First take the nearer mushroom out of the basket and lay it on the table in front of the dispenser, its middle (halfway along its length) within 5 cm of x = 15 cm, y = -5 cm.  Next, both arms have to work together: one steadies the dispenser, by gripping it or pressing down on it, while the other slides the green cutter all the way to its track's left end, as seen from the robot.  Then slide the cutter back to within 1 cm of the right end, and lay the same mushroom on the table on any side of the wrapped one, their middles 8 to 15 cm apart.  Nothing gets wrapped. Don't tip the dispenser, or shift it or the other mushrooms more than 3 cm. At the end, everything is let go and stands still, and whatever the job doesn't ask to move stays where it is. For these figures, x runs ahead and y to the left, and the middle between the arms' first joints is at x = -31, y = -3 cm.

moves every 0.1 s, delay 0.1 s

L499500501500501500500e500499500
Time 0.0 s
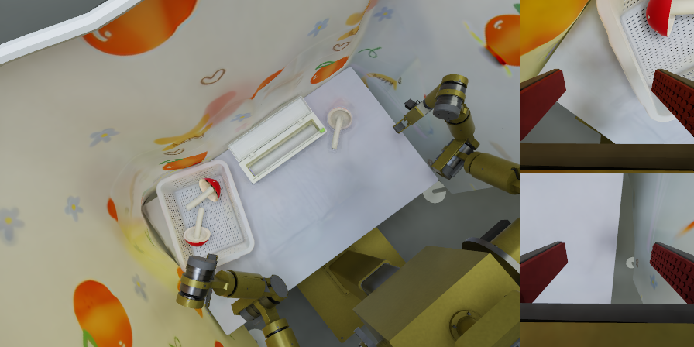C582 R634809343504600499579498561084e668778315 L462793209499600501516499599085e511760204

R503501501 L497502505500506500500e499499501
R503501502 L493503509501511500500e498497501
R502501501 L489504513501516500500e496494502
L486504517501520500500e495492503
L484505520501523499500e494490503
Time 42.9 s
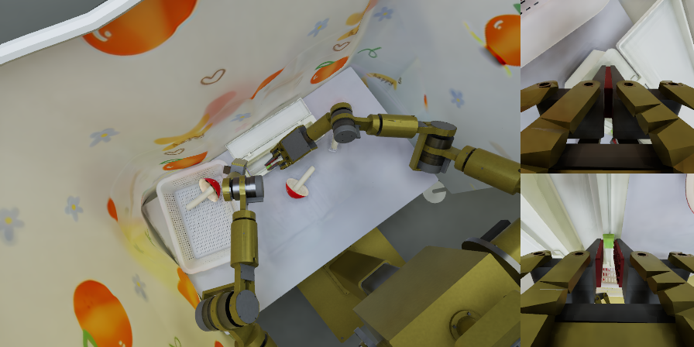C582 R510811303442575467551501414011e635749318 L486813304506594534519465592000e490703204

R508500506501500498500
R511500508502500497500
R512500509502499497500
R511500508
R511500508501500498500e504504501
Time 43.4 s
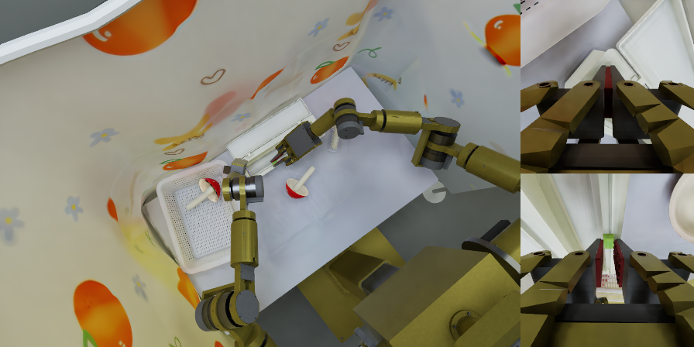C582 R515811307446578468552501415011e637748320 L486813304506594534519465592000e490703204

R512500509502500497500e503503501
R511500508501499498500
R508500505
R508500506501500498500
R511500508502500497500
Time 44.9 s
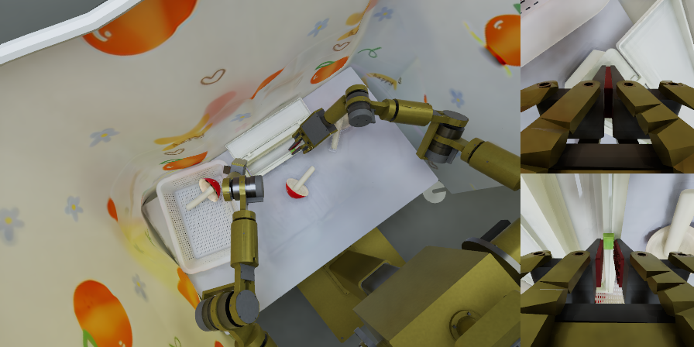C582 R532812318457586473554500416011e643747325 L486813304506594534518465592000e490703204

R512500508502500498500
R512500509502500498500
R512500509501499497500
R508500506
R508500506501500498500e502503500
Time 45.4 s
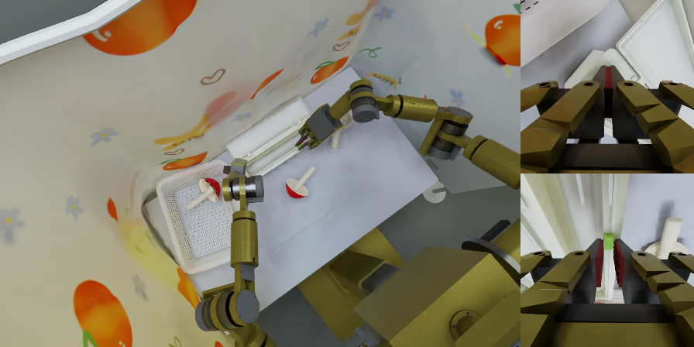C582 R538812322461588474555500417011e645746327 L486813304506594534518465592000e490703204

R511500507502500498500e504503501
R511500508502499498500
R512501509
R512500508501500498500
R512500508502500497500
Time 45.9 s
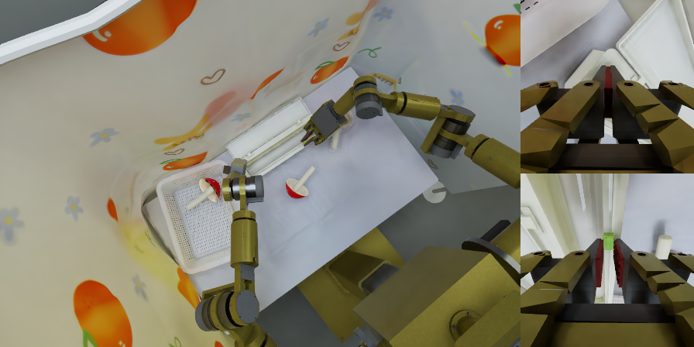C582 R544812327465590476556500417011e647746328 L486813304506594534518465592000e490703204

R511500508502499498500
R508500506
R508500506501500498500
R508500506
R507500505501500498500
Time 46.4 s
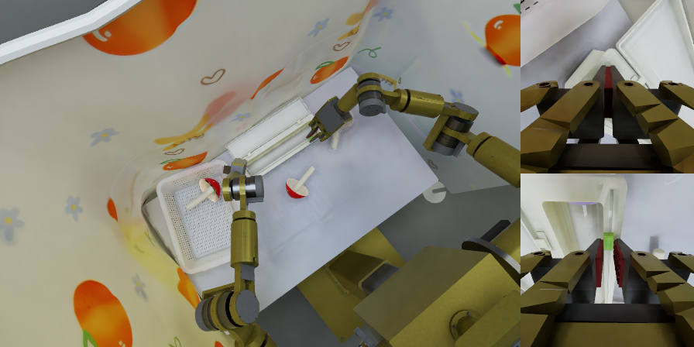C582 R549812330468592478556500417011e648745330 L486813304506594534518465592000e490703204

R507501505
R506500504501499499500
R506500504
R505500504
R505500504501500499500
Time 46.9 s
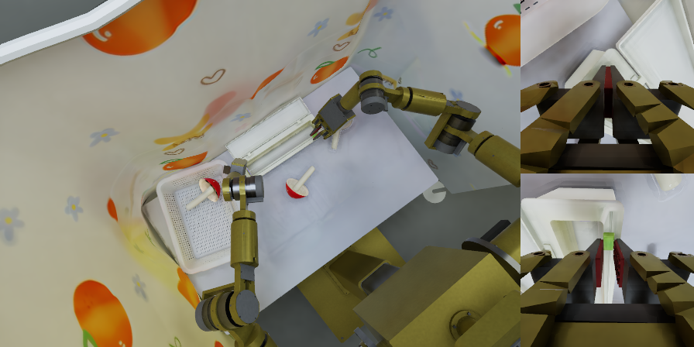C582 R552812332470593479557500418011e650744330 L486813304506594534518465592000e490703204

R504500503
R503500502
R503500502500500499500e498502498
R503500502e497502498
R502500501
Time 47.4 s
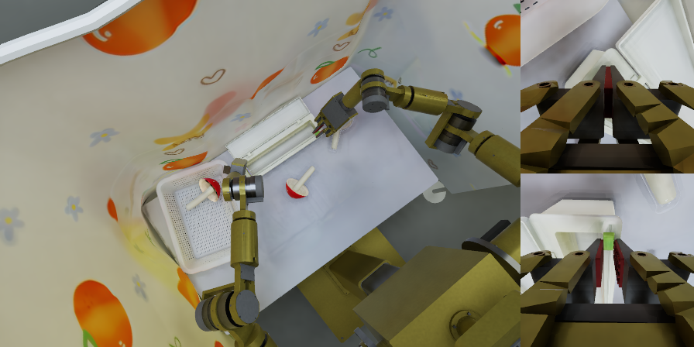C582 R554812334471594481557500418011e650744331 L486813304506594534518465592000e490703204

R502500502501499499500
R502500502
R502500501
R502500501
R502500501
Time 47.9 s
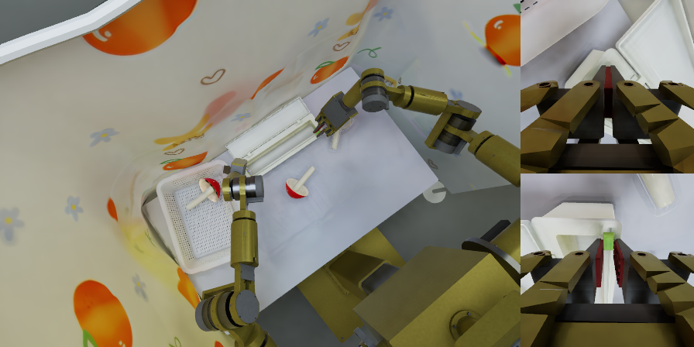C582 R555812334472594481557500418011e650744331 L486813304506594534518465592000e490703204

R502500501
R502500501
R503500501
R503500502501500499500
R502500502
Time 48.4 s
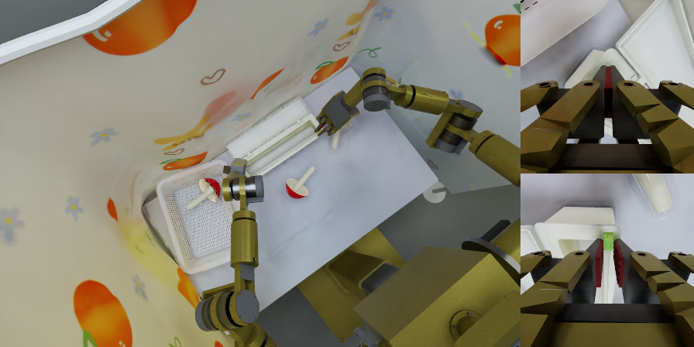C582 R556812335472594482557501418011e651744331 L486813304506594534518465592000e490703204

R501500501
hold
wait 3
R500500500500500500537 L500495499500500500540
R501500500500500500537 L500489499500500500540
R500500500500500500529 L500486500500500500540
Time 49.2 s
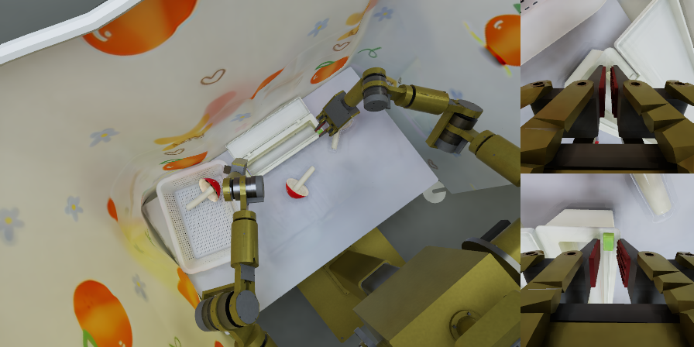C582 R556812335473595482558501418028e651744331 L487812304506594534519465592015e490702204

R500500500500500500510 L500488501500500500524
R500484500 L500483501500500500509
R500467500 L500476500
R499460500 L500473501
R499461500 L499473501
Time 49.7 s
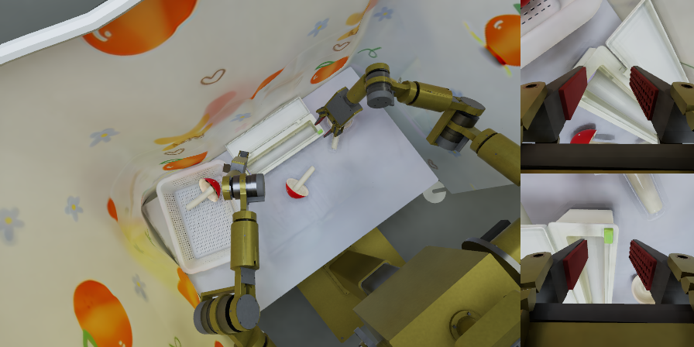C582 R557802336474595482557501418047e650740332 L487802303506594533519466592047e490697203

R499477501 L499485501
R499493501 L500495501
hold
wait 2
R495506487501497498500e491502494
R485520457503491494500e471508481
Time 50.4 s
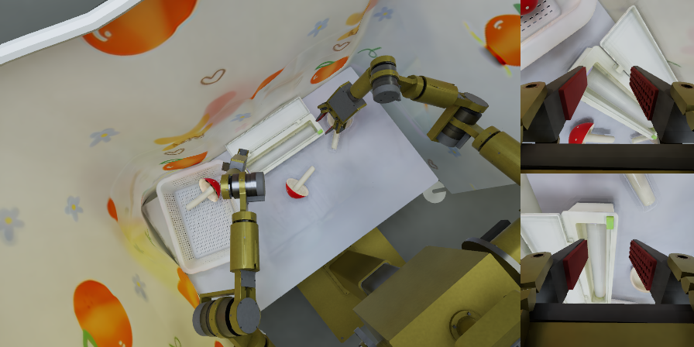C582 R556796336474595483558501419047e647736331 L487797304506594534519466592047e491694202

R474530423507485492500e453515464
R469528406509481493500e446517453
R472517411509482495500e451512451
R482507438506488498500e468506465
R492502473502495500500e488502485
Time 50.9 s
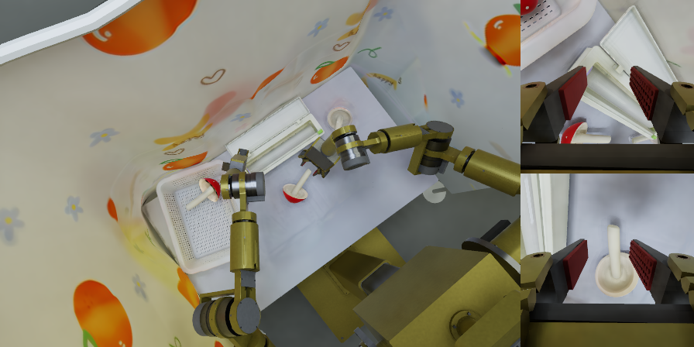C582 R545807298488599491577503437047e628741314 L487797304506594534519466592047e491694202

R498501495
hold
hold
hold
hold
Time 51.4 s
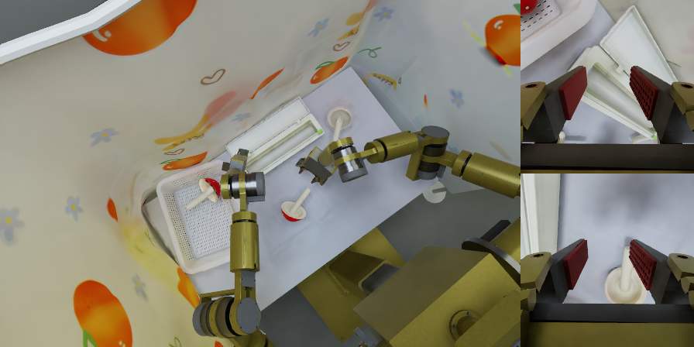C582 R544808294488599491579504439047e625742311 L487797304506594534519466592047e491694202

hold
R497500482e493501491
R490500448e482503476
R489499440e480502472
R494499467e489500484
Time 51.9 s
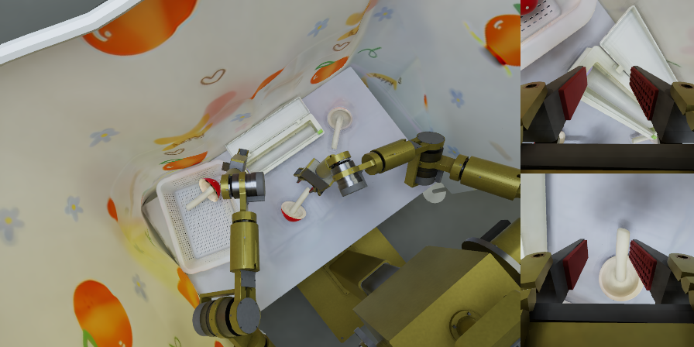C582 R541808282488599492578504438047e622743307 L487797304506594534519466592047e491694202

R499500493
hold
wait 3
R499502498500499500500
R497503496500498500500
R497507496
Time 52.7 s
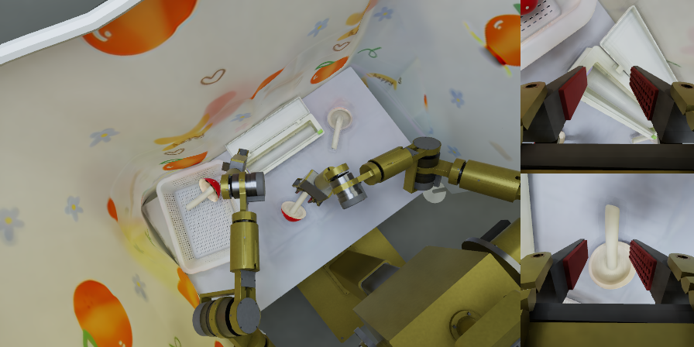C582 R540808276488599491579504439047e620744302 L487797304506594534519466592047e491694202

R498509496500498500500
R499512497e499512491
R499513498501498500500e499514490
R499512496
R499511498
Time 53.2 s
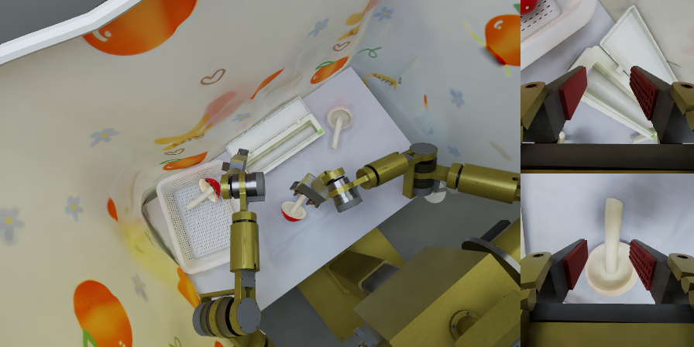C582 R539814275489599492581504442047e619747300 L487797304506594534519466592047e491694202

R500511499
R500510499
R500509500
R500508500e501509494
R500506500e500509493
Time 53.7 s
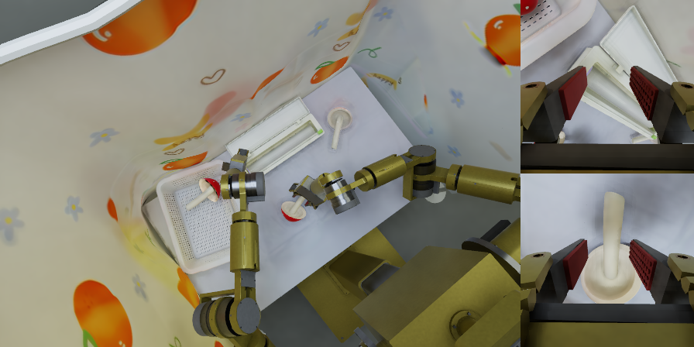C582 R539819274488599492581505442047e620750299 L487797304506594534519466592047e491694202

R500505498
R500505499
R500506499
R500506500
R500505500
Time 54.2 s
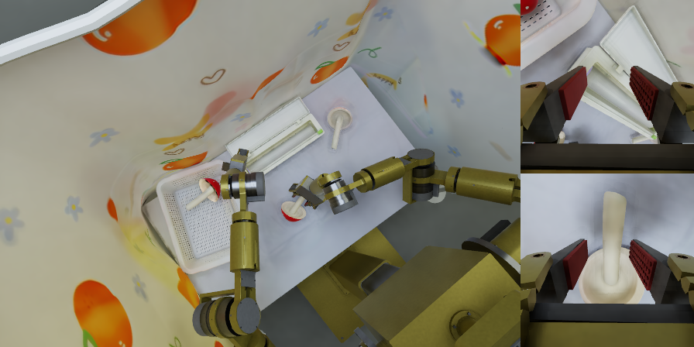C582 R539821274488599492581505442047e620753297 L487797304506594534519466592047e491694202

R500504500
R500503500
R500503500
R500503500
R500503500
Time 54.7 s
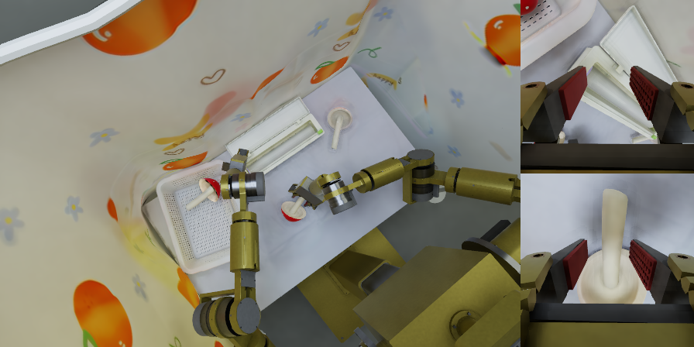C582 R539823274488599492581505442047e620753297 L487797304506594534519466592047e491694202

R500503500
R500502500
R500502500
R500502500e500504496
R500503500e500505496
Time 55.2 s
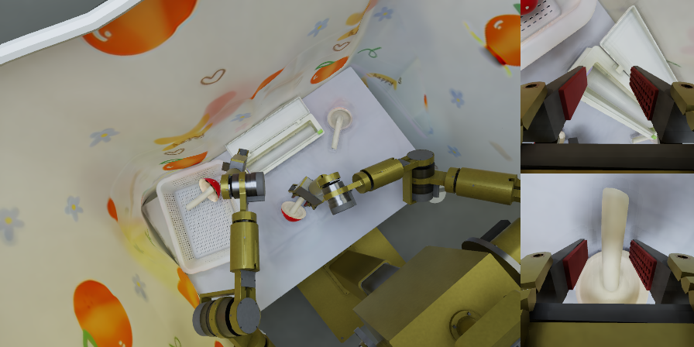C582 R539825274488599492581505442047e621754296 L487797304506594534519466592047e491694202

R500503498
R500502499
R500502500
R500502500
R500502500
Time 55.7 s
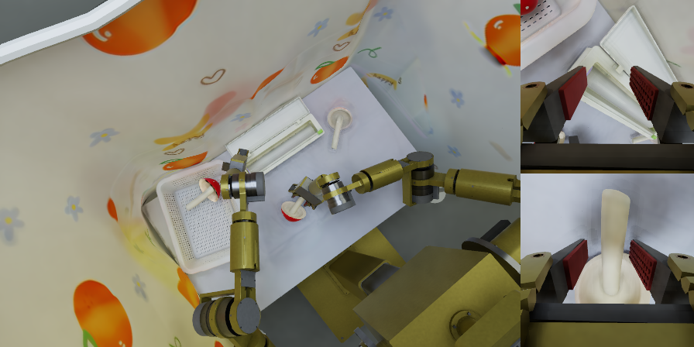C582 R539826274488599492581505442047e621755296 L487797304506594534519466592047e491694202

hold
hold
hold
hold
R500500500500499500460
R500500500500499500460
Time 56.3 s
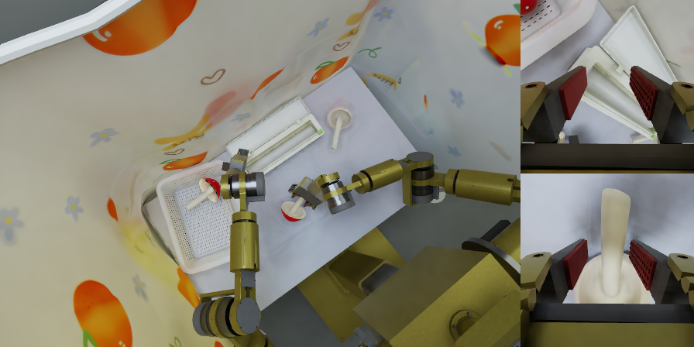C582 R539826274489599492581505442037e621756295 L487797304506594534519466592047e491694202

R500500500500500500463
R500500500500500500479
R500500500500500500479
R500500500500500500479
R500478500
R500455500
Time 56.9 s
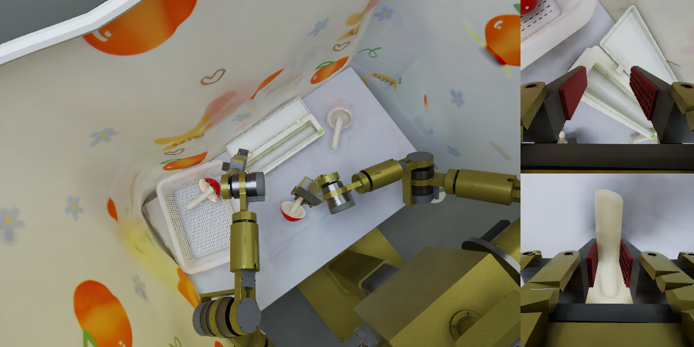C582 R539825274489599492582504442021e621755296 L487797304506594534519466592047e491694202

R498468500
R498491501
hold
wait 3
R505501505499499500490e504504504
R519506519497495499490e515513514
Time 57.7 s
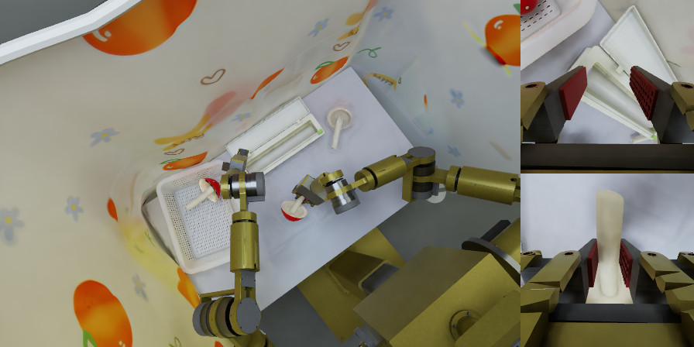C582 R539815275488599492582505443021e621751299 L487797304506594534519466592047e491694202

R536511537496492499490e530525526
R553514554496490500490e546533533
R567515565497489501490e558536536
R577513571499489501490e566533534
R582508570502489501490e568526528
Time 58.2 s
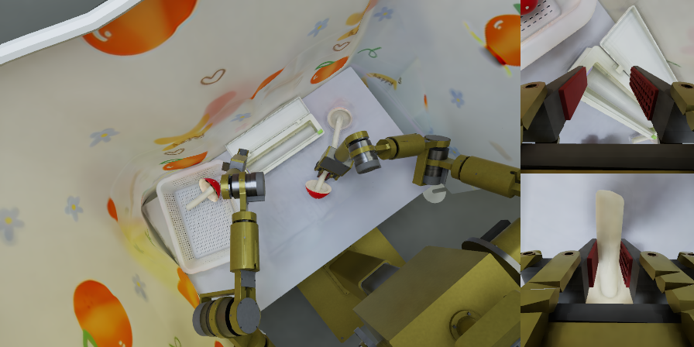C582 R564821299491598485591502459021e640763312 L487797304506594534519466592047e491694202

R578504562504490501490e563519522
R565501548504492500490e551512515
R541499529503496499490e531506508
R516499511e512502503
R503500502
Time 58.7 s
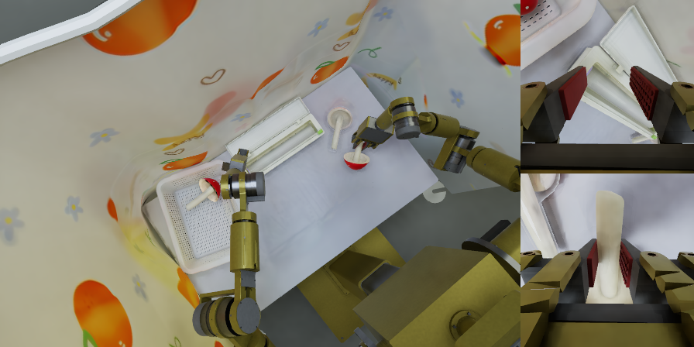C582 R595822324492599489596504473021e665771321 L487797304506594534519466592047e491694202

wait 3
R500502500
R500503500
R500504500
R500504500
R500503500
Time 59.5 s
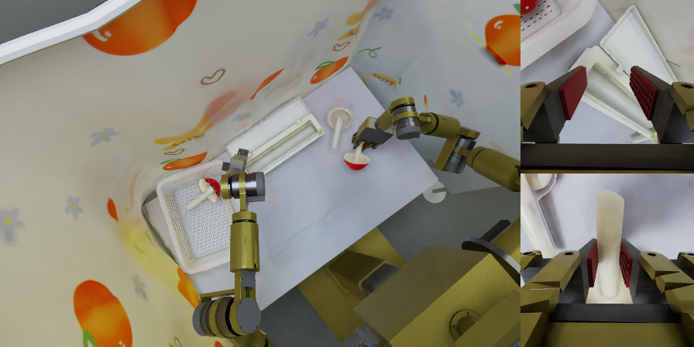C582 R595823323492599488596505473021e666772321 L487797304506594534519466592047e491694202

R500503500
R500503500
R500502500
R500502500
R500503500
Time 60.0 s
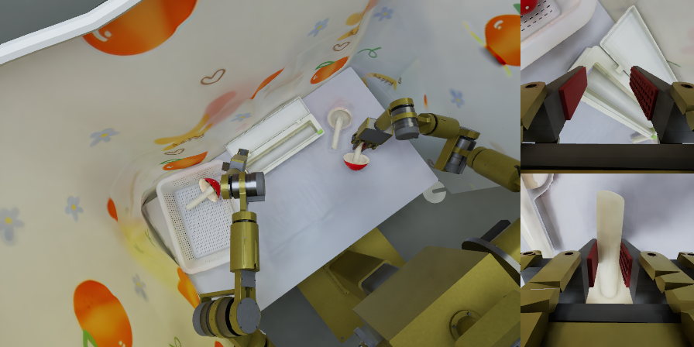C582 R595824323492599488596505473021e666773321 L487797304506594534519466592047e491694202

R500503500
R500502500
R501502500
R500502500
R500503500
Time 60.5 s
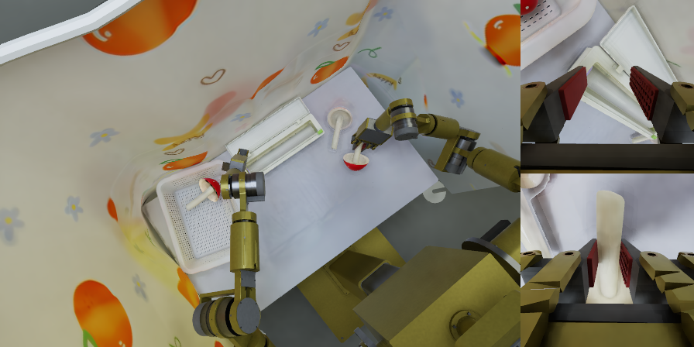C582 R595826323492599488596504473021e667773321 L487797304506594534519466592047e491694202

R500502500
hold
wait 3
R500500500500500500528
R500500500500500500528
R500500500500500500526
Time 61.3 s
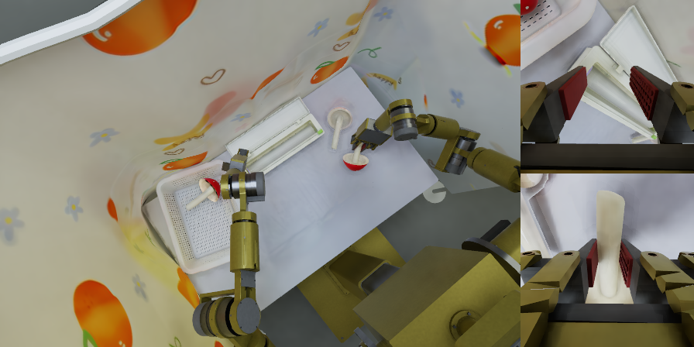C582 R595826323492599488596504473030e667773321 L487797304506594534519466592047e491694202

R500500500500500500508
hold
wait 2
R500478500
R500455500
R498446501
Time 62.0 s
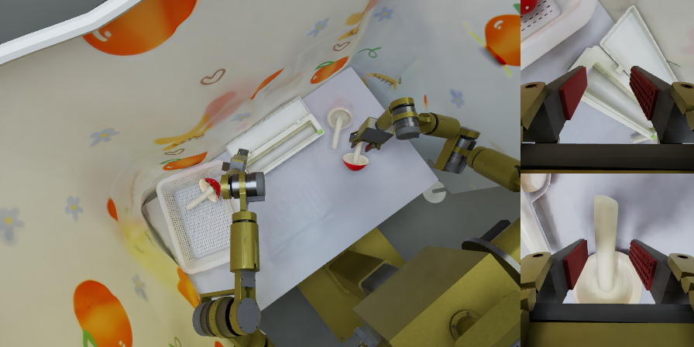C582 R596821324493599488596503473047e665771322 L487797304506594534519466592047e491694202

R498446501
R497468501
R498491501
hold
hold
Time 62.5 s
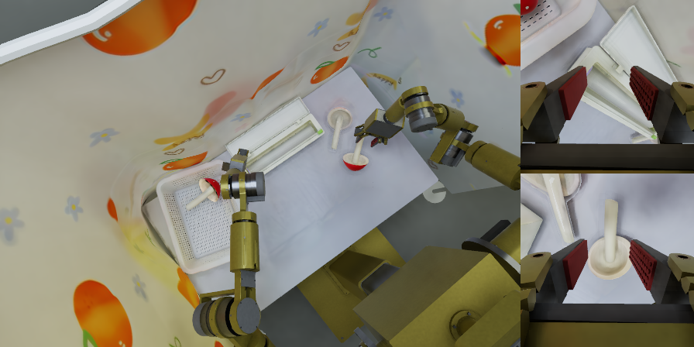C582 R595804324492599489596505473047e659763325 L487797304506594534519466592047e491694202

hold
hold
hold
hold
hold
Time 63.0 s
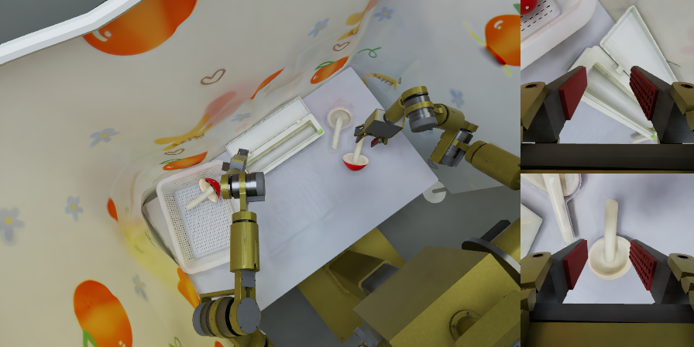C582 R595804324492599489596505473047e659763325 L487797304506594534519466592047e491694202

hold
hold
hold
hold
hold
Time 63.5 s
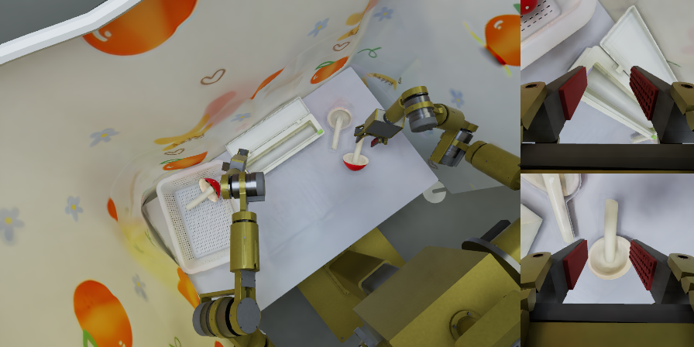C582 R595804324492599489596505473047e659763325 L487797304506594534519466592047e491694202

done
